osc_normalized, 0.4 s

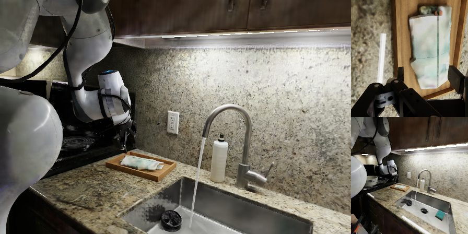R 641 309 126, 42 5 -91, 90 11 42, 64. Camera -62 -329 440, 85 50 -18, 52 -85 8

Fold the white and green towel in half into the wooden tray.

[-0.014, 0.031, 0.090, -0.015, 0.107, 0.000, -1.00]
